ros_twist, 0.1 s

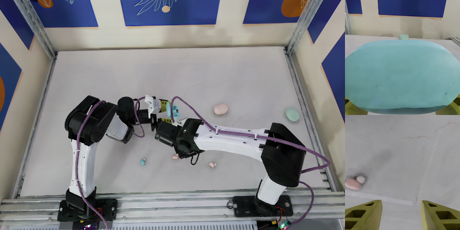R 197 -63 82, 34 -12 -93, 27 -94 22, 38. L 330 -2 95, 8 -100 -3, -100 -8 4, 58. Camera -179 -1 959, 51 0 -86, -2 -100 -2

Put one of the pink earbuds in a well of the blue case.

right_twist: {linear: {x: -0.054, y: 0.087, z: -0.015}, angular: {x: 0.23, y: -0.63, z: -0.33}}
right_gripper: {position: 0.037}
left_twist: {linear: {x: 0.000, y: 0.000, z: 0.000}, angular: {x: 0.00, y: 0.00, z: 0.00}}
left_gripper: {position: 0.049}
